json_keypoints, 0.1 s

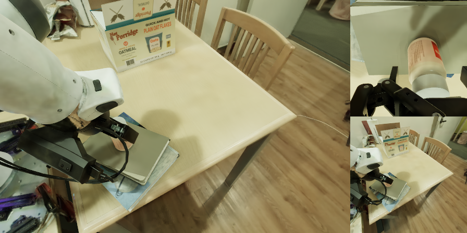R 360 -126 116, 27 21 -94, -58 81 1, 87. Camera 358 -422 508, 31 54 -78, 87 -50 0
{"arm": {"points": [327.5, -150.7, 229.3, 391.1, -169.1, 115.9, 328.9, -82.4, 117.1]}}

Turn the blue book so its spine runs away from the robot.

{"arm": {"points": [317.2, -161.1, 277.7, 381.4, -181.4, 164.5, 318.2, -93.0, 164.9]}}
